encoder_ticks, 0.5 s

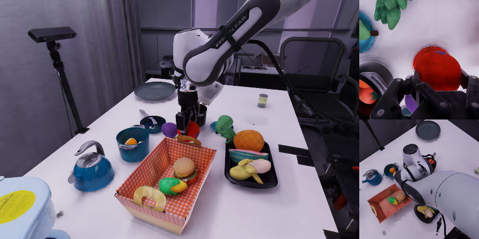R joints -8 45 -3 -92 3 136 -1, 671 -122 72, -4 0 -100, 18 98 0, 70. Camera 505 507 494, 26 -83 -50, -95 -30 -1
1956,2564,2019,1002,2077,3597,2033,70

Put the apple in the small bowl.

1954,2592,2023,1010,2081,3638,2029,29
